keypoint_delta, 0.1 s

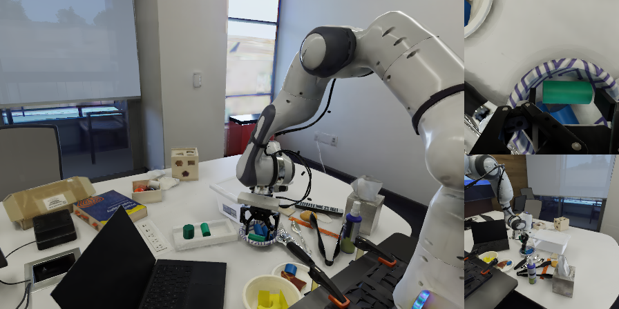R 113 628 872, -5 98 -17, -93 1 36, 73. Camera 664, 1 34 94, 100 -3 0

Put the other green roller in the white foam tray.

R499505503503500497495498500
